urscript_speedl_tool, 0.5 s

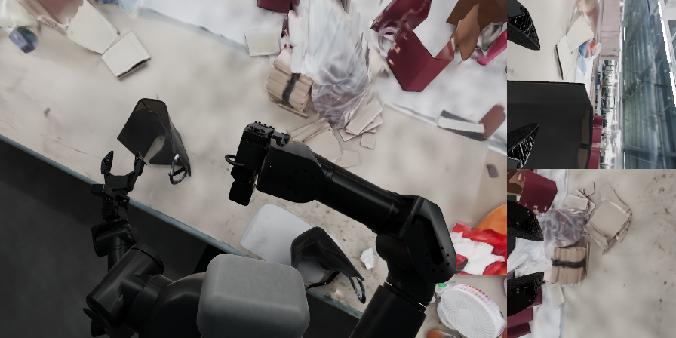R 51 652 321, 22 80 56, -93 0 37, 43. L -492 959 400, 0 0 100, 100 -3 0, 92. Camera 1117, 0 95 32, 100 0 0

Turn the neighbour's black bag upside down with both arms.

speedl(in_tool([0.000, 0.000, 0.000, 0.00, 0.00, 0.00]), a=5) # right
rq_move(141) # right
speedl(in_tool([-0.068, -0.005, 0.084, 0.02, 0.00, -0.01]), a=5) # left
rq_move(0) # left
